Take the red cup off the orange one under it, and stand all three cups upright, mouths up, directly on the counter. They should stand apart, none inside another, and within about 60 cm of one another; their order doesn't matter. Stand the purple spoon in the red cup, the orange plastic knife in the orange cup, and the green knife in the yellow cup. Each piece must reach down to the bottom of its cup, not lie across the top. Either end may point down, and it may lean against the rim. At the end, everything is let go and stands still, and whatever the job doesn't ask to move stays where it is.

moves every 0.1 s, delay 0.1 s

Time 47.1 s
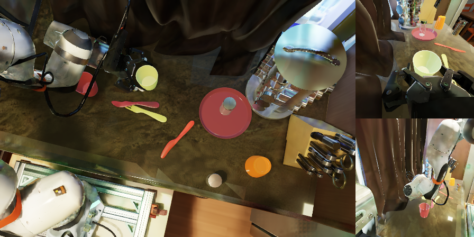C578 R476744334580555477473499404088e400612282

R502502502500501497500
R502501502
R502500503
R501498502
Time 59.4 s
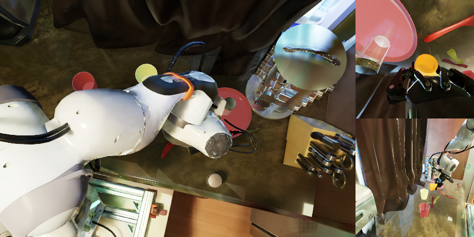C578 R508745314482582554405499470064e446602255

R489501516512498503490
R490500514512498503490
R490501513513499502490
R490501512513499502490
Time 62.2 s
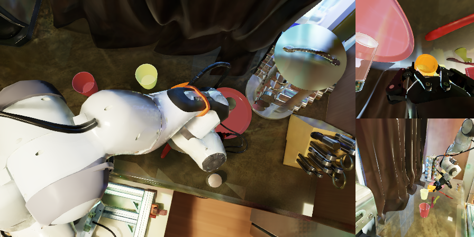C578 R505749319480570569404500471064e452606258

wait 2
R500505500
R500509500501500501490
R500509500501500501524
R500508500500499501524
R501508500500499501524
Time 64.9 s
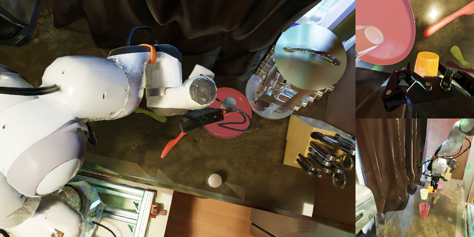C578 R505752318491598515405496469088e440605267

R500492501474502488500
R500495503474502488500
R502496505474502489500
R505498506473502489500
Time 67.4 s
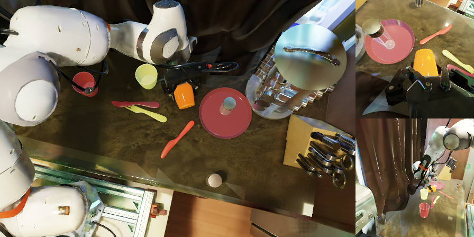C578 R506749318515586451404500471068e425617288

R496486502525501508490
R494486502530500510490
R493486502532500510490
R491486504532500510490
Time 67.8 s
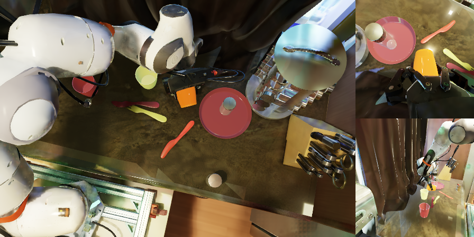C578 R508746319510594467404501474068e428611281

R490486507532500509490
R491486509532499509490
R493486510532499507490
R496486511532499506490
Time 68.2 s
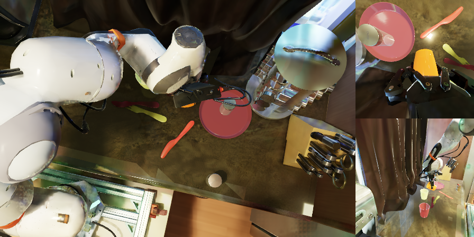C578 R506742321498600498403497476068e433603268

R498486510531500505490
R501488510530500504490
R503490510529500503490
R505494510528500502490
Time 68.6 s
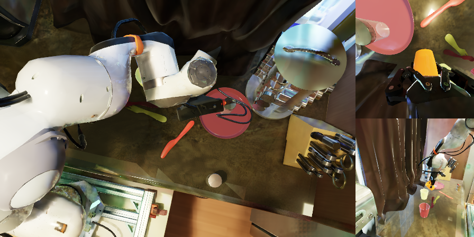C578 R505740325490596525403496476068e436601262

R506498509527501502490
R504501507527501503490
R505505506527501503490
R506509504525501503490
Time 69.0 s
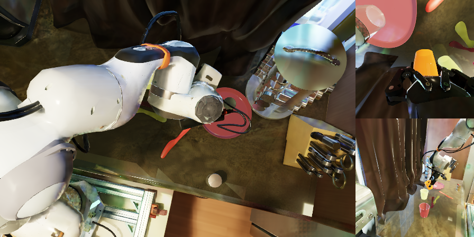C578 R506738329486585551403497477068e439601259

R507512502523501503490
R507513502518501501490
R507514502518501501490
R507514502518501501490
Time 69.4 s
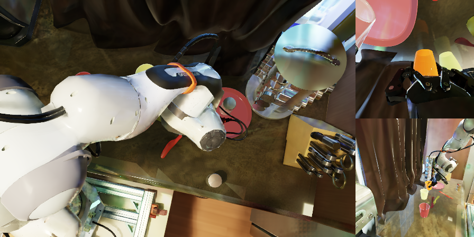C578 R506739330482568571403497477068e445604260

R507514501517501501490
R509514498511502500490
R509512497506502498490
R508509499503501497490
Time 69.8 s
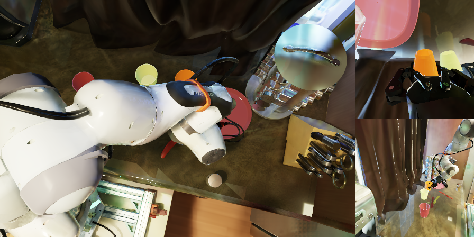C578 R506741331480558579403497477068e450606261

R506506500501501497490
R506506500
R506507498
R506507496
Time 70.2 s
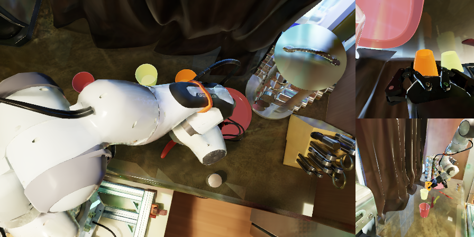C578 R506741332480557580403498477068e451607262

R505507496
R504505497
R502503499
hold
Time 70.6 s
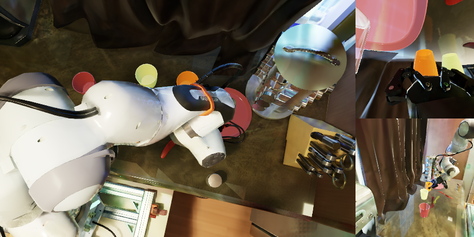C578 R507743331481556580403500478068e452608262

hold
hold
hold
hold
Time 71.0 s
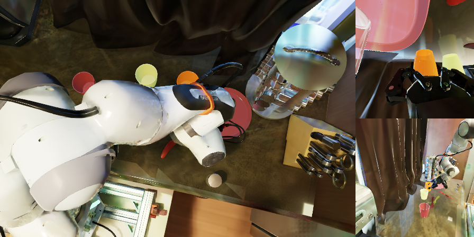C578 R508743331482557580402500478068e452608262

hold
R499502500
R499505500498500500490
R500509500
R499511500497500500490
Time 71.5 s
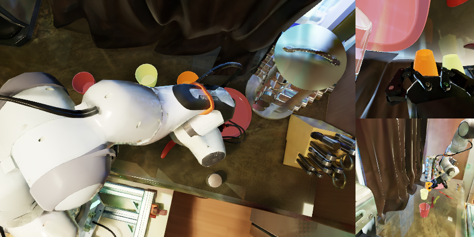C578 R508743331482558580402500478068e452608262

R499510500497500500520
R500508501498500500520
R500505502499500500520
R500503502499500500514
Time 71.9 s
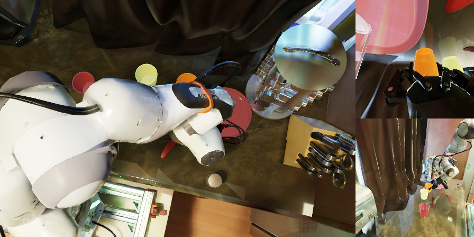C578 R508745330483559579402500478079e452609263

R500503501499500500505
R500503501
R500503501
R500502500
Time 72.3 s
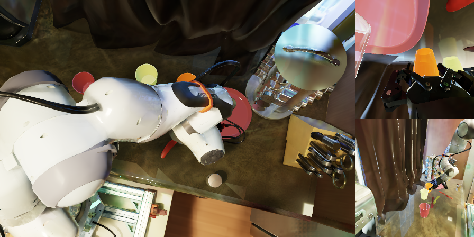C578 R508746331483560578402500478088e452609264

hold
hold
hold
hold
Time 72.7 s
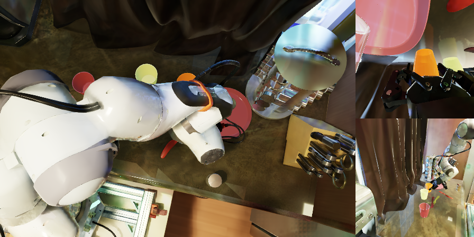C578 R508746331482560578402500478088e452609264

R502488493
R504477486
R504469478499501500500
R501462472497502500500
R496464471491507500500
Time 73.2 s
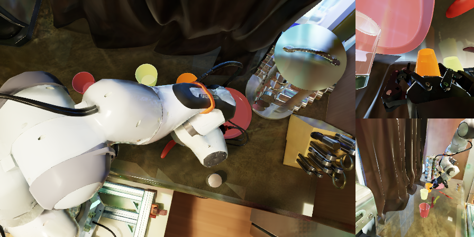C578 R512742327484561577402501479088e450607261

R492470471486511499500
R487475473482514499460
R484479475480515499460
R484483474479516500460
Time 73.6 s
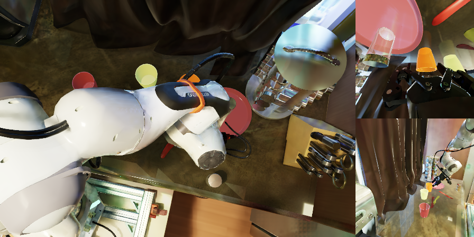C578 R514737320495572569400501491081e444601255

R485485473479516501463
R487488472480516502473
R488490471480516503482
R489493471480516504492
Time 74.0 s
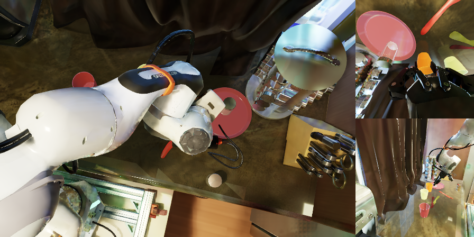C578 R513735313505586550400500508043e436597250

R489495471480517504500
R489496472481517505500
R489498471481518506500
R489499470481518507500
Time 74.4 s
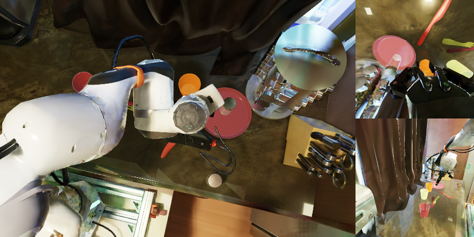C578 R513735306508595529403501525039e433595247

R489501469481518508500
R488503468481518511500
R490503468480518512500
R494501475485513509500
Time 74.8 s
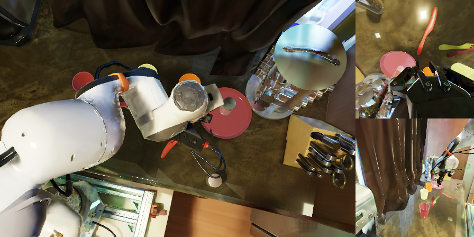C578 R511736300505599510409501542039e433595245

R497504478485512509500
R498508480486511509500
R498510480485510509500
R499509483488507507500
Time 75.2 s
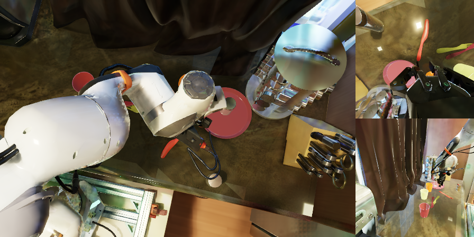C578 R509737295498600499415499553039e435596247

R499509486488506507500
R498508487489506507500
R498508488488507508500
R497509489488508508500
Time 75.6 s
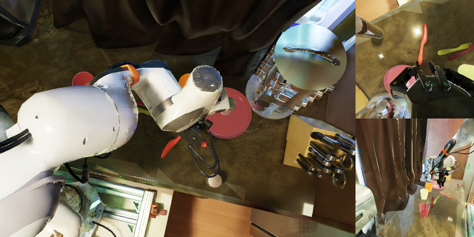C578 R509739293492599491419499559039e437598252

R497508491489507508500
R497506492492505506500
R497503494494503505500
R495501494496502504500
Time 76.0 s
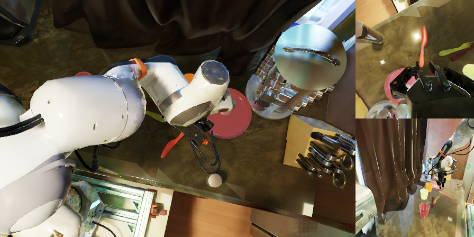C578 R510742292488598484422500563039e440600256

R494499494497502504500
R493498494497502504500
R495498495498501503500
R497499496
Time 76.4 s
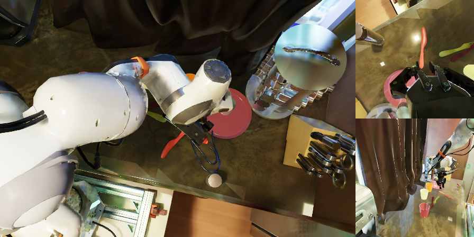C578 R509742292485597482423500564039e440601257

R499499497
R500500497
R501500498
hold
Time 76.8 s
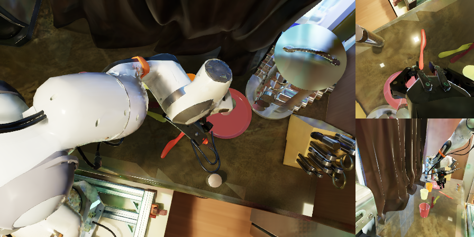C578 R509742291484597482424500564039e440601258

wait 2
R499511498
R498520497
R497525497
R498528498
R499526500
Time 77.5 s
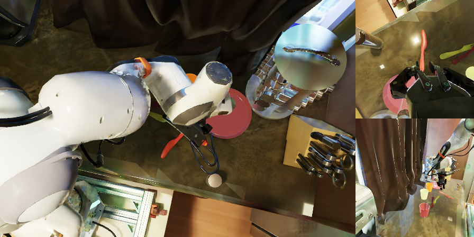C578 R508746289483596480425500566039e442602260

R499523501502498498500
R499519501502498498500
R499516502503498498500
R499514502503498498500
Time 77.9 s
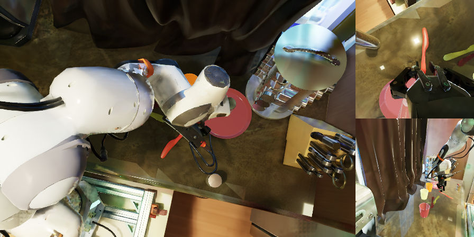C578 R508751289483596479425501566039e443604263

R499513501503498499500
R499513501503498499500
R499513501503498498500
R500510502503498498500
